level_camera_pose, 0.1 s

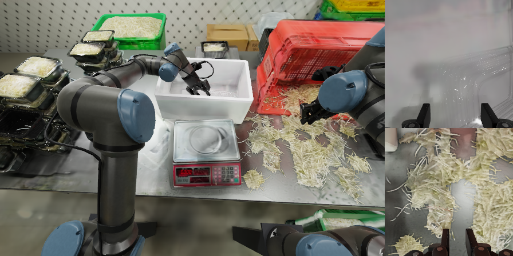R 427 488 323, 0 100 0, 100 0 -5, 22. L 59 668 620, 55 82 -17, 78 -57 -25, 60. Camera 742, -1 86 52, 100 2 0
R607622331500600500600500495022 L515667405555582483578443475060

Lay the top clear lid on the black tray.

L515666405554582482578443475060
